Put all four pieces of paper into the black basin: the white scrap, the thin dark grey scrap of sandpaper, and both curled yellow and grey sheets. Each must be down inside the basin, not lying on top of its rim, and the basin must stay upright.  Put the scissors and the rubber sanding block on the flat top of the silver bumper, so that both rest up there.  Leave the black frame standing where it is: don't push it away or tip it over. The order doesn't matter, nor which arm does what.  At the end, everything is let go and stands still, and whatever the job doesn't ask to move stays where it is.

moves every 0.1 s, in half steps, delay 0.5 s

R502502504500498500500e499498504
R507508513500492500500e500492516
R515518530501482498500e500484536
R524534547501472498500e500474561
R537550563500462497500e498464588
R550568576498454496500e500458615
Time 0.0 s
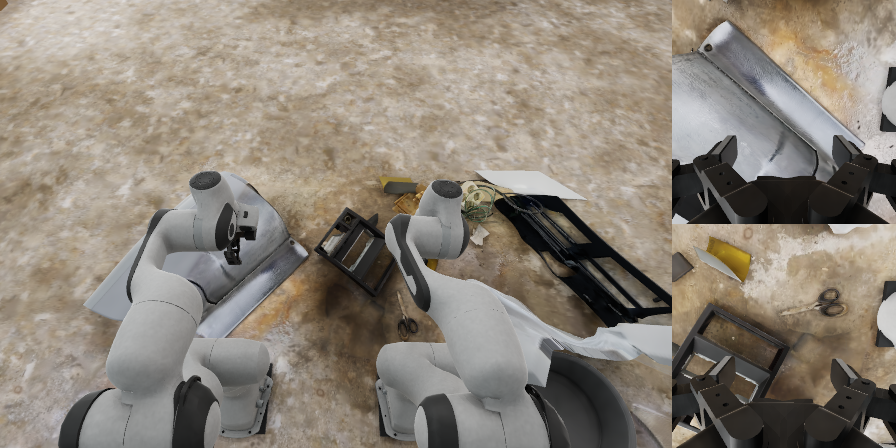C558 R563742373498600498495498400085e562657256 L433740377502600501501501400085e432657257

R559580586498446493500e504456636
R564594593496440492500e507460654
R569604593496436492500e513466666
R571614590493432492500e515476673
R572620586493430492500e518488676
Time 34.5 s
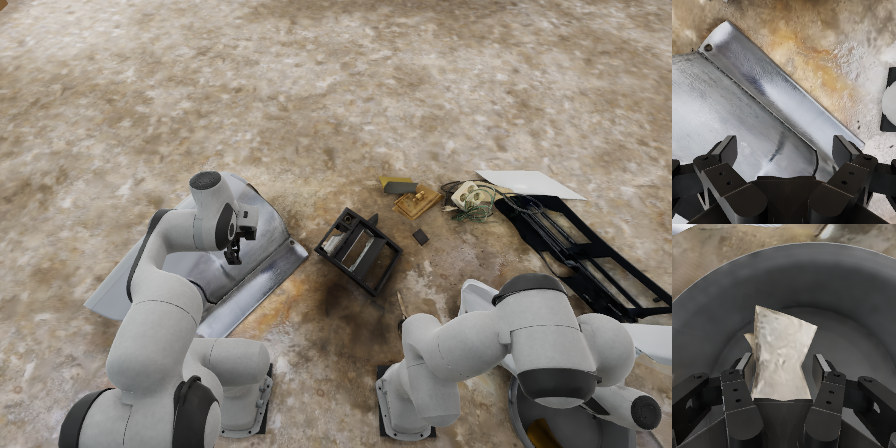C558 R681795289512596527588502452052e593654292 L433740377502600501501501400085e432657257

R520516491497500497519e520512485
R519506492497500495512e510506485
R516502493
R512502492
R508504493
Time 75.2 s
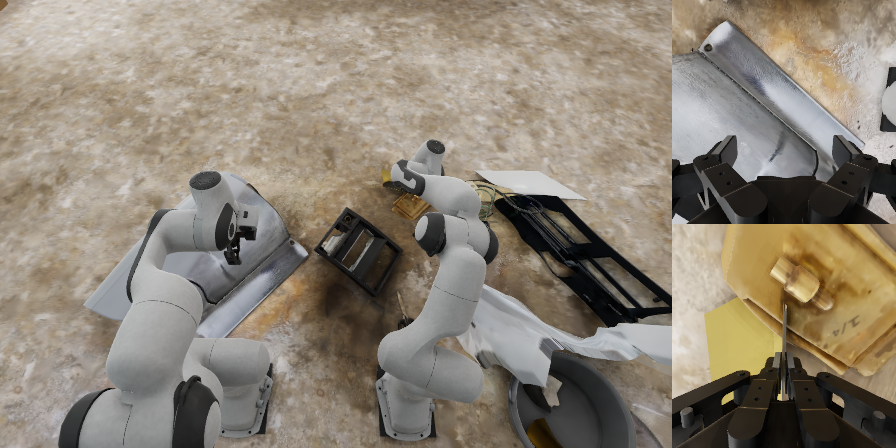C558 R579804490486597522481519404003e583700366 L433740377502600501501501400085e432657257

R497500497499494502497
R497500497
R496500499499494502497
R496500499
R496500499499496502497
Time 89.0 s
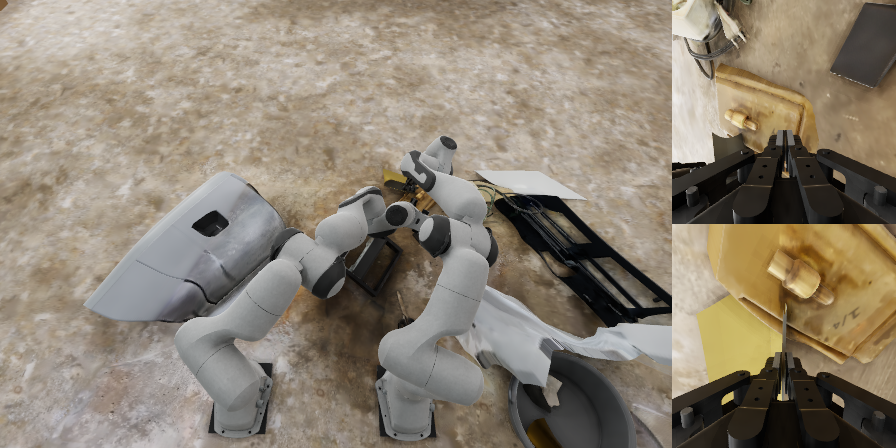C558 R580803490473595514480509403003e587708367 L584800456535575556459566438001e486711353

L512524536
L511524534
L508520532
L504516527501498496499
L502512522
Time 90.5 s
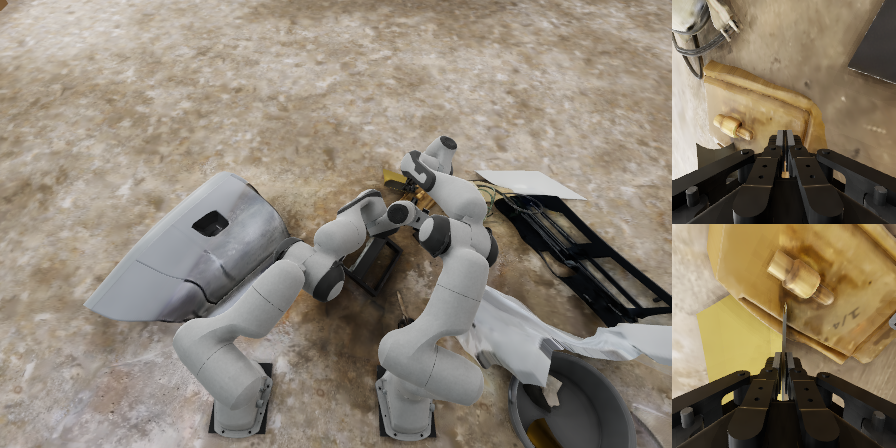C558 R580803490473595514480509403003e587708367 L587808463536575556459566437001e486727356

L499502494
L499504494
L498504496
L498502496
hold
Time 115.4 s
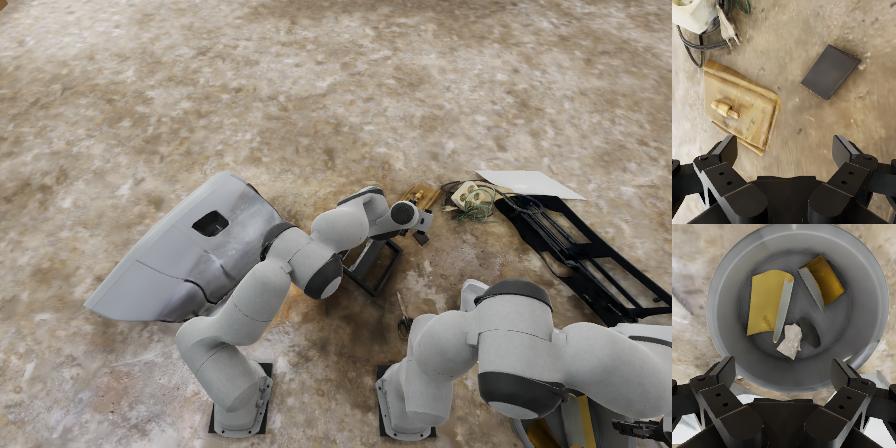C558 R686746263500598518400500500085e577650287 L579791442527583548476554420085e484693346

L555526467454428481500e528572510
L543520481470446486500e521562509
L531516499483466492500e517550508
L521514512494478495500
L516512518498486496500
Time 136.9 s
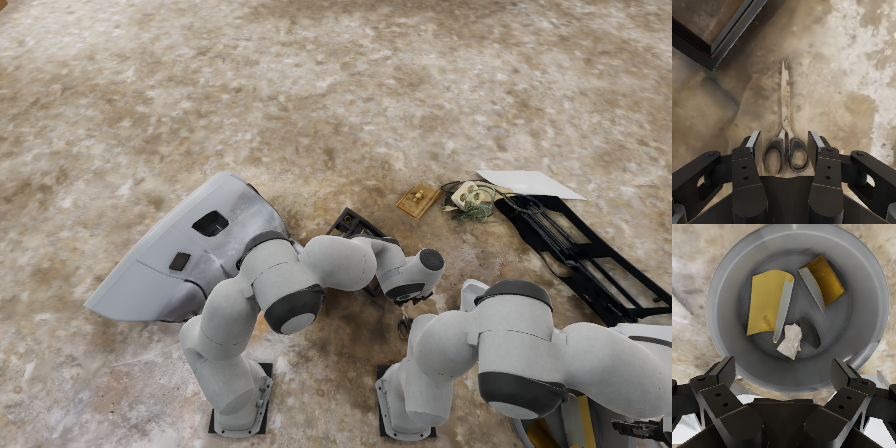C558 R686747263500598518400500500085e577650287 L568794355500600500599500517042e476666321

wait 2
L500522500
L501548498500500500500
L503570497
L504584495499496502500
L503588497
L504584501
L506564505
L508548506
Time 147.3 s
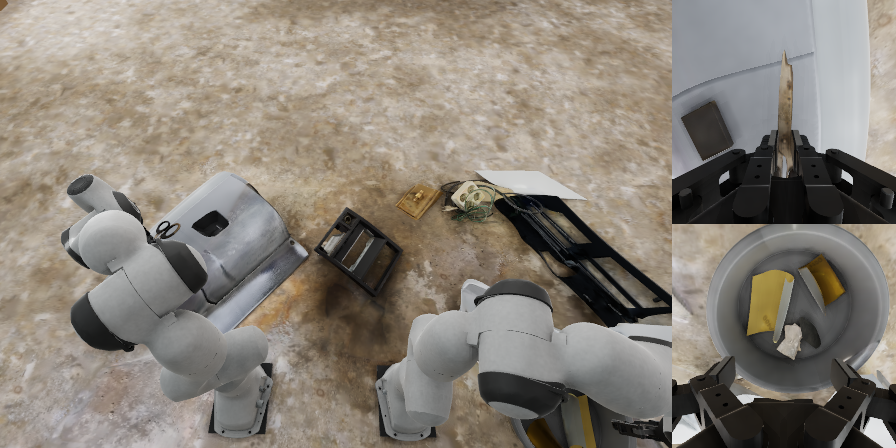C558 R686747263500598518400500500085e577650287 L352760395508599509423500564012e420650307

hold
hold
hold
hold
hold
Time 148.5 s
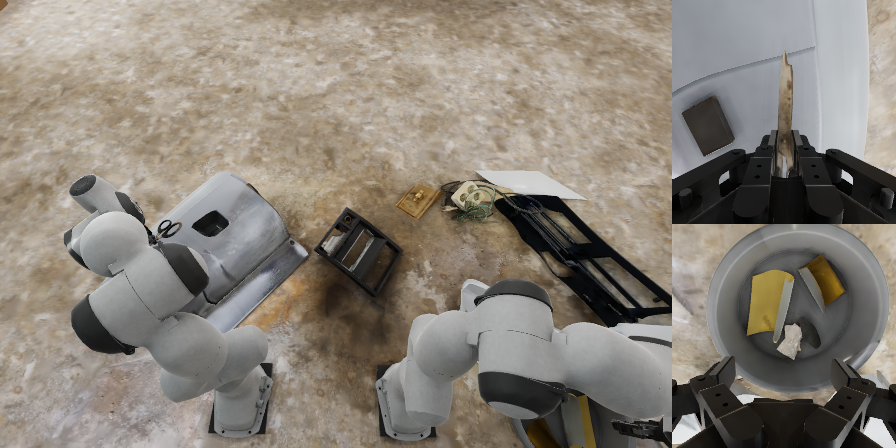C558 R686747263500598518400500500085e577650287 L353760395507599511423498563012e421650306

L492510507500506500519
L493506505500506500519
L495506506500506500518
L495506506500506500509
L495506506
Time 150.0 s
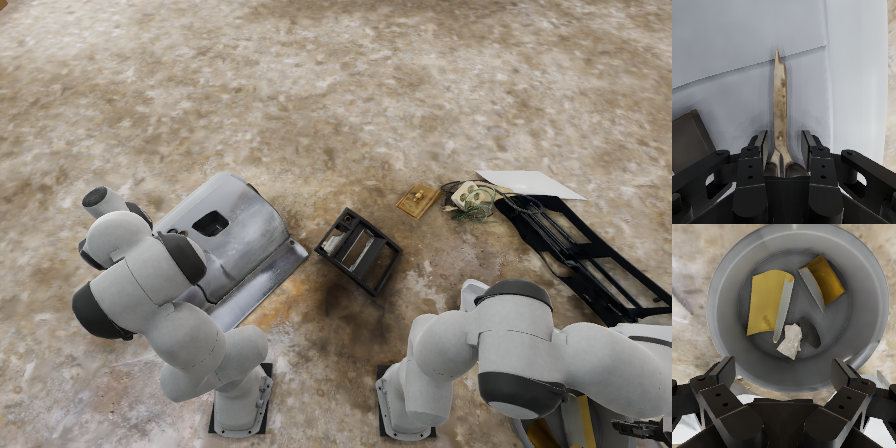C558 R686747263500598518400500500085e577650287 L353772396507599511423498564031e418651312

L508340486497500500540
L509332482497498500540
L509380479496496502532
L508430478496494502523
L508476478493494502514
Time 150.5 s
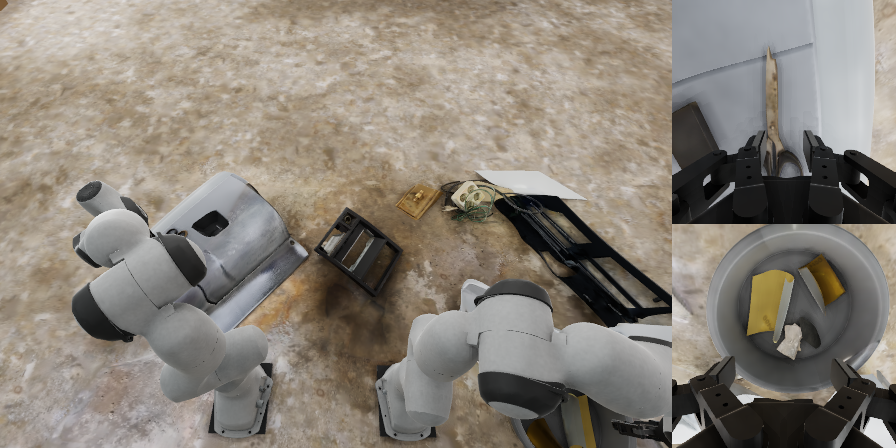C558 R686747263500598518400500500085e577650287 L352765398507599511423498564039e419651310

L508500478492494501500
L506504479492494501500
L505502481493496502500
L505502484493496502500
L506500489
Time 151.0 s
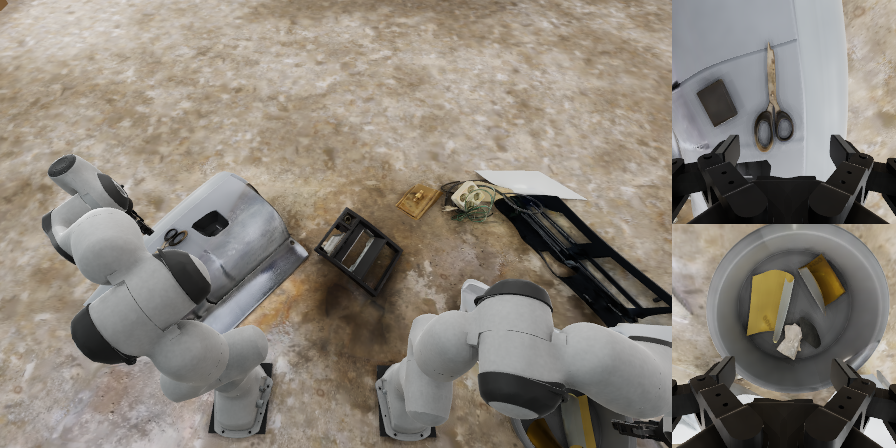C558 R686747263500598518400500500085e577650287 L352741398508599514424497565083e423649302

L506498492
L508496496
L507496498
L506496499
L504496498
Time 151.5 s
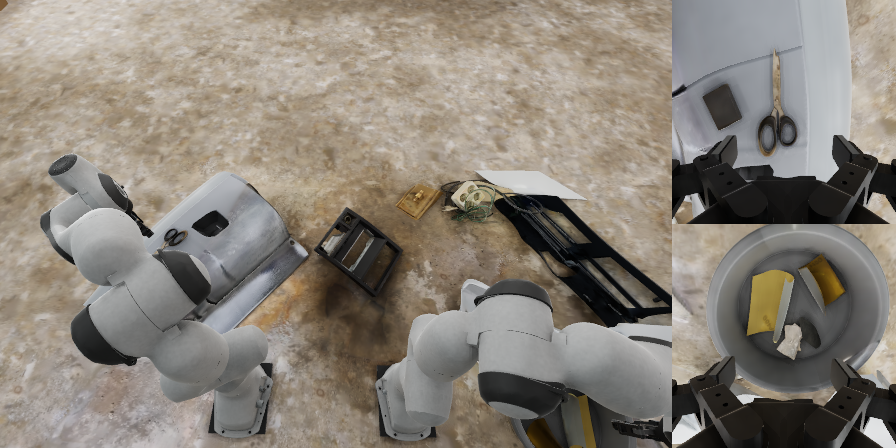C558 R686747263500598518400500500085e577650287 L352742396507599511423499564085e423649301

hold
hold
hold
hold
hold
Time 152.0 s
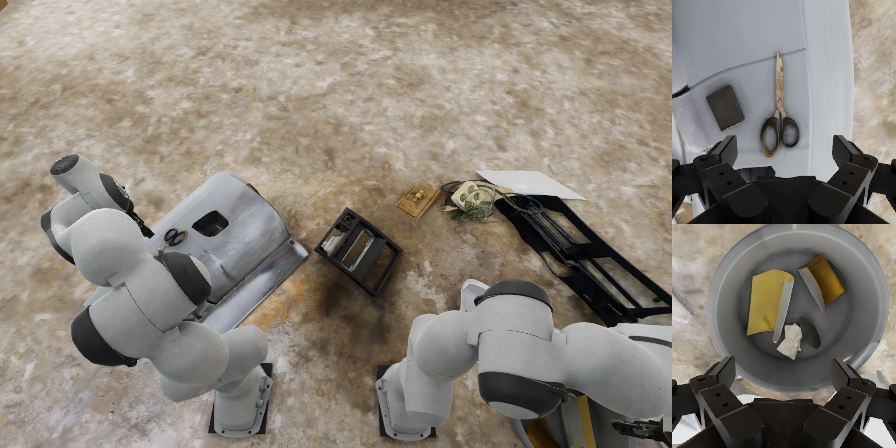C558 R686747263500598518400500500085e577650287 L353742396507599510423499564085e423649301

hold
hold
hold
hold
hold
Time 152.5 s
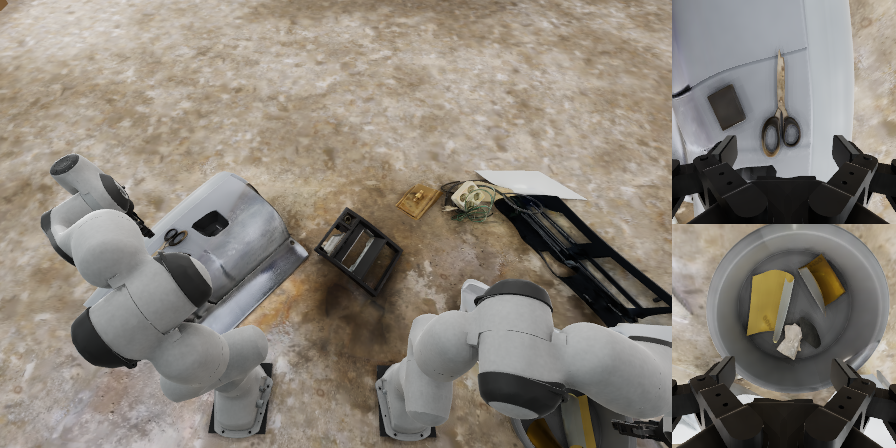C558 R686747263500598518400500500085e577650287 L353741396507599510423499564085e424649300

hold
hold
hold
hold
hold
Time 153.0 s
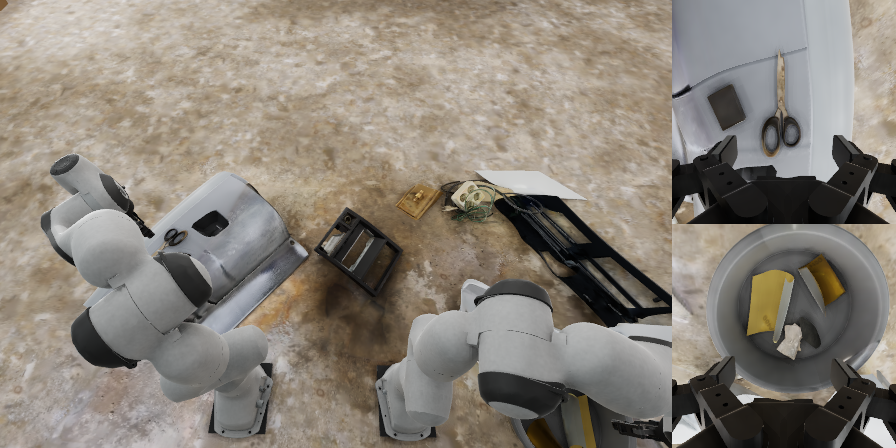C558 R686747263500598518400500500085e577650287 L353741396507599510423499564085e424649300

done
